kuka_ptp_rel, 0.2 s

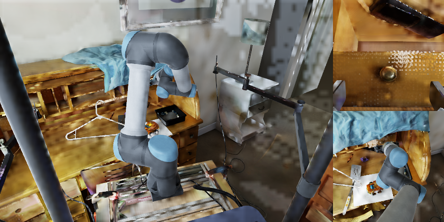R joints -213 -66 114 -177 -52 143, 688 -102 230, 75 25 -62, -31 95 0, 85. Camera -622 163 816, 83 -23 -51, -27 -96 0

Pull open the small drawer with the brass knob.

PTP_REL {A1 0.72, A2 1.79, A3 -0.94, A4 -1.28, A5 -0.46, A6 0.70}
GRIP(84.9)
